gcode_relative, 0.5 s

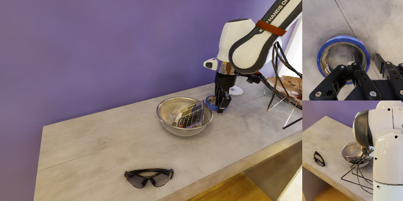R 521 215 17, -1 -2 -100, -82 57 0, 37. Camera 146 761 439, 74 -42 -53, -50 -86 -2

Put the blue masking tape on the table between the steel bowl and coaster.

G91 G1 X-10.3 Y1.2 Z82.0 A-0.2 B0.0 C-0.2 S80.7
